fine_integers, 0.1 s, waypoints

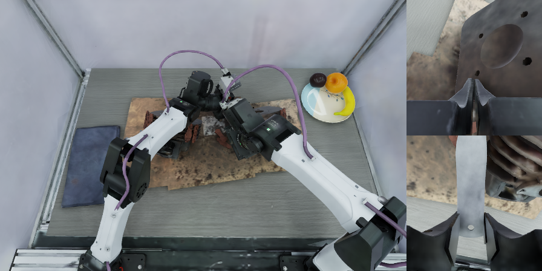R 327 -97 166, 45 6 -89, 41 -90 14, 32. L 493 -83 119, 25 -89 -38, -92 -34 20, 0. Camera 38 21 842, 44 1 -90, 1 -100 -1
32735,-9732,16577,29357,6789,7105,3202,49277,-8288,11915,18158,-10864,10384,0

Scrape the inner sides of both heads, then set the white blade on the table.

30754,-11750,18177,29134,6665,6963,0,48477,-8296,10715,18393,-10844,9620,0
